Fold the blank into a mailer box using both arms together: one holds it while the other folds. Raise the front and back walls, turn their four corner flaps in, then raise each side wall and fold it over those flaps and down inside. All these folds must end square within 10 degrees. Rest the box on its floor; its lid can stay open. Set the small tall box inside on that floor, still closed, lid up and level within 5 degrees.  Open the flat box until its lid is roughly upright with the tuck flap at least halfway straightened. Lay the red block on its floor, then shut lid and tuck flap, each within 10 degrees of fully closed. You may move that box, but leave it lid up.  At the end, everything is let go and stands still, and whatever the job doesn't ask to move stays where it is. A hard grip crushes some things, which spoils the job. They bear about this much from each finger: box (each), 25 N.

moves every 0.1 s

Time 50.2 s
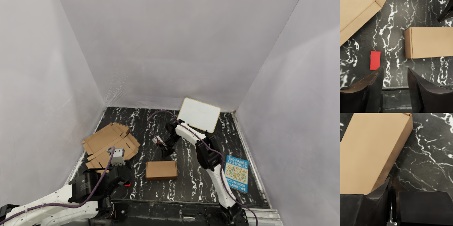C547 R498711345435556449449518584002 L460675319513564576598481499036

R496497507503501504500 L504507497497503501500
R497499506503501504500 L504506498497502501500
R496496507503501504500 L504506498498502501500
R496497507503501504500 L503506499
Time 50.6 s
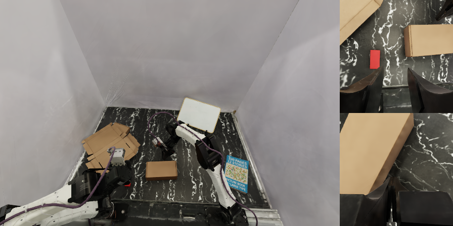C547 R498714345435556449449518584002 L460676318515564575598481497036

R496497507502501504500 L503505500
R496499506502501503500 L502505500
R496497506502501503500 L502503501
R496494506502501504500 L502501501
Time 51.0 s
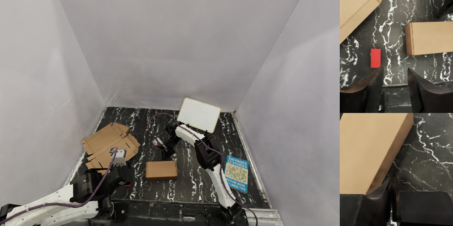C547 R498716345435556449449518584002 L460677318514566574598483497036

R496491507502501504500 L501499501
R496490507502501504500 L501499501
R496489506502501504500
R496489507502501504500
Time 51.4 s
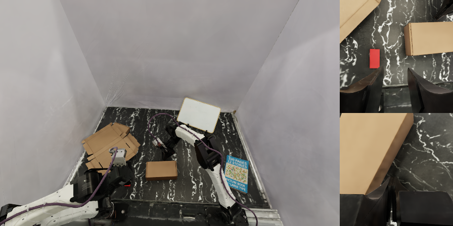C547 R498717345435556449449518584002 L461677318515566574598482497036

R496489506502501504500
R495489505502501504500
R495490504502501504500
R494490503502500503500
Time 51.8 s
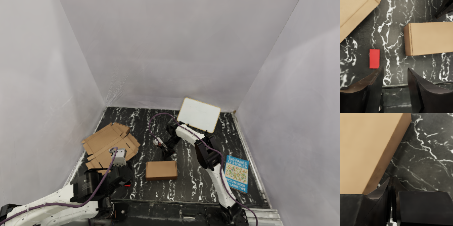C547 R498717346434556450450517585002 L461677318515565574598482496036

R495490502501500503500
R496490501
R497491500
R499494498
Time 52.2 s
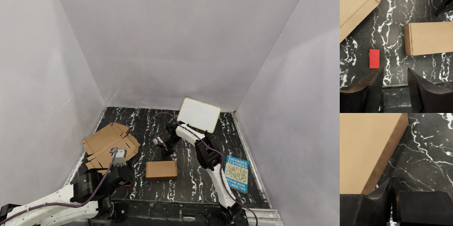C547 R497716347433555450449515585002 L461677318515565574598482497036

R500495499
R500495499
R500496499
R500496499
R500496499
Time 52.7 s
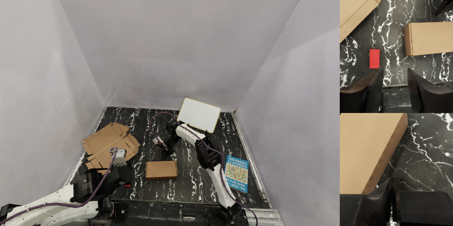C547 R497715347433555450449515585002 L461677318515565574598482496036

R500498499
hold
hold
hold
R499502498 L499499502498503499500
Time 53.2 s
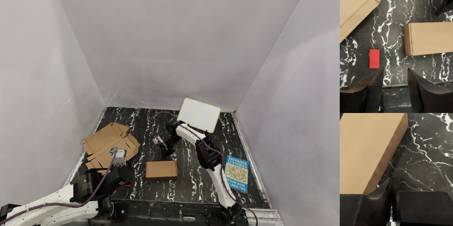C547 R497714347433555450449515585002 L461677318515565574598482496036

R498503496501501500500 L498499503497506499500
R497504489 L490497510496505498500
R498505483 L485495515496505497500
R498506477 L480493520496504496500
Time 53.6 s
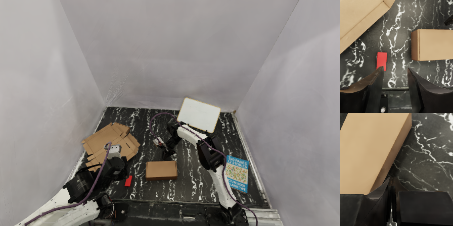C547 R498714344432555452451515586002 L453677323510568573598481504036

R496507473 L480492523497506495500
R496507479 L493492516498510495500
R496507480 L495489518500512494500
R497508479 L494487522500512494500
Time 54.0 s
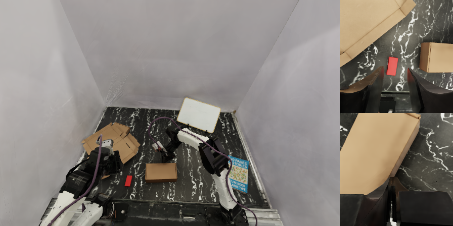C547 R498713338432555452450514586002 L444677328508571570597479510036

R499509480 L494486521501509495500
R498507476 L490481525502507495500
R498507475 L490478528503508494500
R499508479 L491478525504506494500
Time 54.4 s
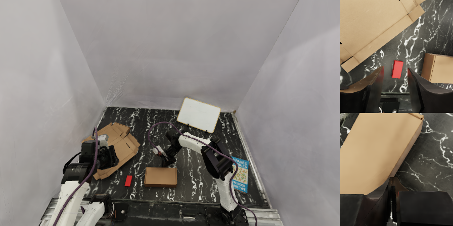C547 R498713330432555452451514586002 L436676335509575566596476515036

R500507477499500500500 L485480528504504495500
R500507477499499499500 L485480528503506495500
R502509480 L489479524504505495500
R500504487498499498500 L483480528504503495500
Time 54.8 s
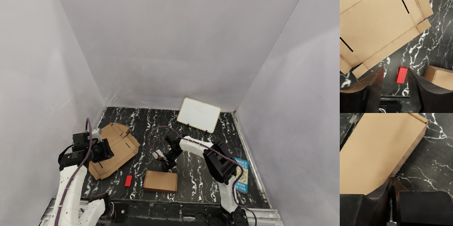C547 R499713324433555451450515585002 L429675341510577563595473518036

R499499496497500498500 L483481527503503495500
R495488505 L478479530503502495500
R489476513499501499500 L474477532503501495500
R488476513 L483483526502503495500
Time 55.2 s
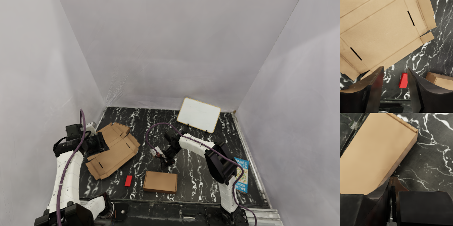C547 R495705328432555452450511586002 L420673349510579561593471522036

R488480510500501497500 L485484523502503495500
R488484507501502495500 L485482521503502495500
R488489507502502495500 L487482520503502496500
R484496506508503494530 L489485518502502495500
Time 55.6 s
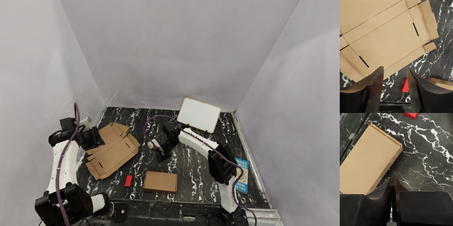C547 R491694332429555456450506587006 L413671356510579560592470524036

R482504504514503493530 L494487514502502495500
R479509505521505492521 L498488510502503496500
R475506509527505495500 L502488507503503496500
R474504513531506496500 L506489505503503497500
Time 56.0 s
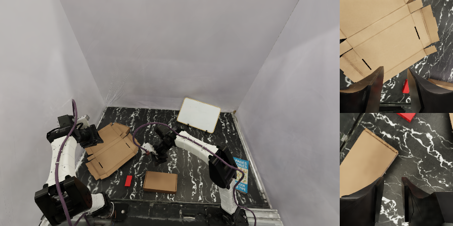C547 R486694330433563462450499587032 L410671358511580560592469525036

R475506516532508497500 L506490504503503497500
R474510519532509497500 L506489504503503497500
R474512520532509497500 L506489504503503497500
R473510521533509497500 L505491504503503497500
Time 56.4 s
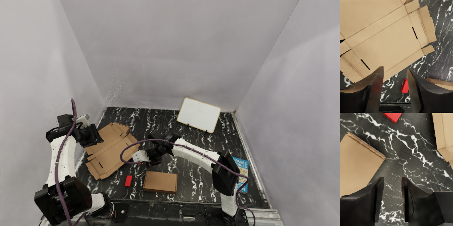C547 R479693330434573481451478584032 L411669358512579560592468524036

R473507522534510498500 L504495503502502498500
R473505522534510499500 L503499501
R473503522535510500500
R473501523535510501500
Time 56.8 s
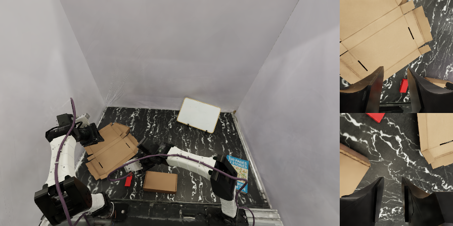C547 R470694331437577505452455575032 L412668359515578561591466522036

R472501523535510501500
R472503523535509500500
R471506523535509500500
R471513522534509499500
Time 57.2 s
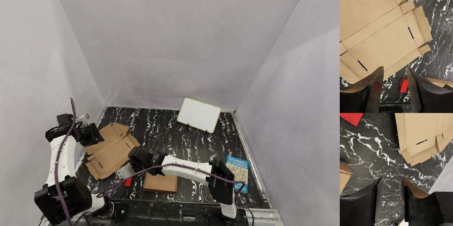C547 R463691333437573527453437562032 L412668359515578561591465521036

R470515521533509499500
R472522520528508500500
R475526520524507502500
R481519520518507503500
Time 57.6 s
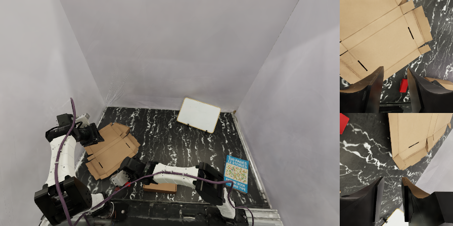C547 R456698335440568542451427549032 L412668359515578561591465521036

R487520519514507503500
R492522516510506503500
R493525513509505502500
R495529511507505501500
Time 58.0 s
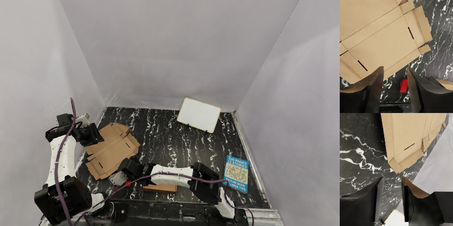C547 R453700338439564546454424545032 L412668359515578561591465521036

R498531511507505500500
R499529510506505499500
R500527510506505499500
R500526510506505499500
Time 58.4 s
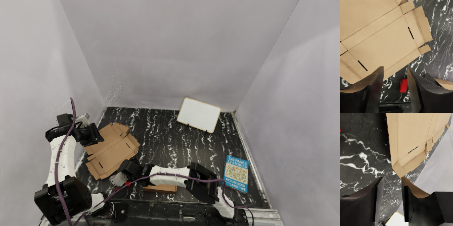C547 R453704338439565546453424545032 L412668359515578561591465521036

R501525510506505500500
R501526511506505499500
R502524510506505499500
R502522510506505499500
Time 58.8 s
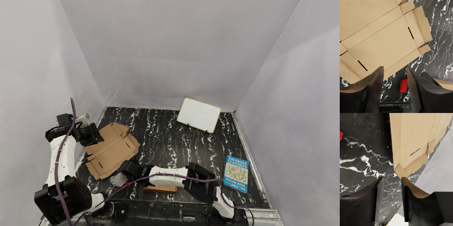C547 R452706338439565546453424545032 L412668359515578561591465521036

R503520510506505499500
R503518510506506500500
R503518510505506500500
R504518510505506499500
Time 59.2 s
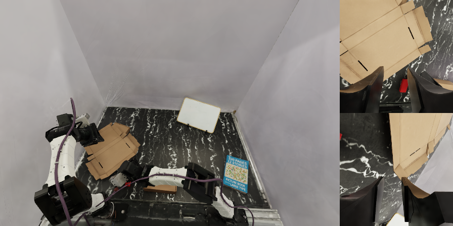C547 R452707339440564547453423544032 L412668359515578561591466522036

R504517508505505499500
R503510507504504500500
R500499505503503502500
R496492503502501503500
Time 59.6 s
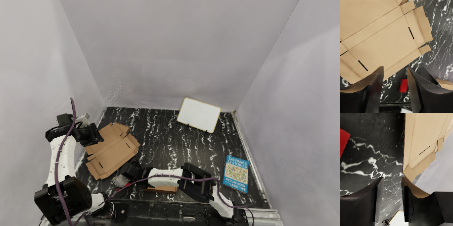C547 R454713341443564552453423544032 L412668359515578561591466522036

R496491501501500503500
R497494500
R498495499
R499496499
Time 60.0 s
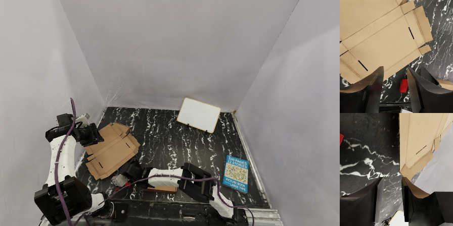C547 R453712341442563552454422543032 L412668359515578561591466522036

R499496499
R499497499
R499497499
R499497499
R499497499
R499497499
R499497499
R499497499
R499497499
R498498501
R497499502
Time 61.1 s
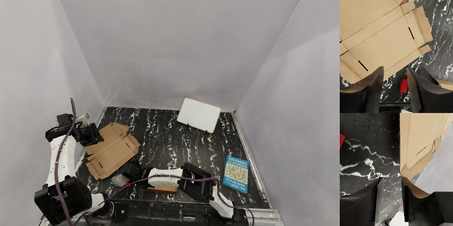C547 R453712341442563552454422543032 L412668359515578561591466522036

R493501504
R489503507501500501500
R487508509
R487517509
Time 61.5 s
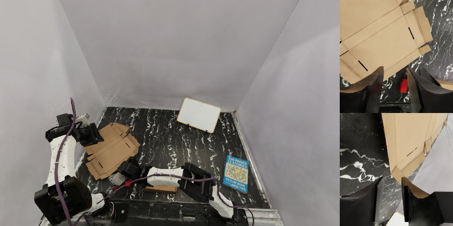C547 R449708342439560552457420541032 L412668359514578561591466522036

R489525509
R491528509500501496500
R491525513500501496500
R490522516500501497500
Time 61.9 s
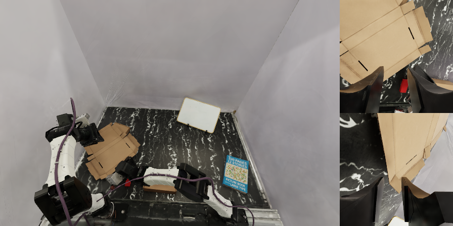C547 R445710344439560552456420541032 L412668359514578561591466522036

R494520515499501497500
R497521515499501496500
R498522513499501496500
R497522512499501496500
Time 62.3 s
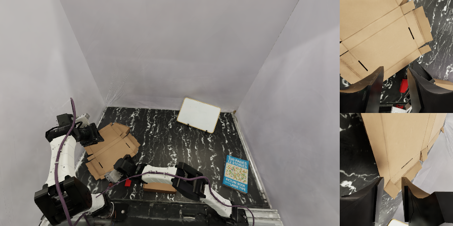C547 R442710347439559552457419540032 L412668359514578561591466522036

R497523511499501496500
R498523511499501496500
R498522512499501496500
R499522512499502496500
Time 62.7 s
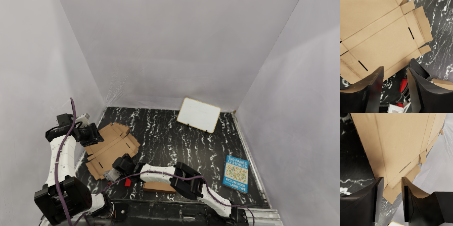C547 R440711349438559552457419540032 L412668359514578561591466522036

R501521510499502496500
R503522508499501496500
R504522507498501496500
R504521506499501496500
